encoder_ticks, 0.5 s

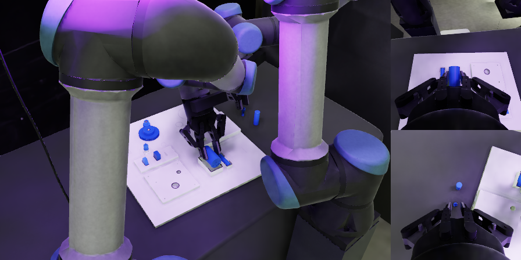R joints -204 -74 119 -123 -99 144, 444 -348 54, -25 -6 -97, -21 98 0, 25. L joints -234 -66 106 -109 -110 138, 329 -115 69, -47 6 -88, 14 99 0, 30. Camera -272 427 835, 59 -48 -65, -63 -77 0
-277,1207,3400,645,924,3688,25,-612,1297,3249,807,796,3615,30

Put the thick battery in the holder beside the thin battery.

-277,1207,3400,645,924,3688,25,-612,1305,3250,802,796,3615,0
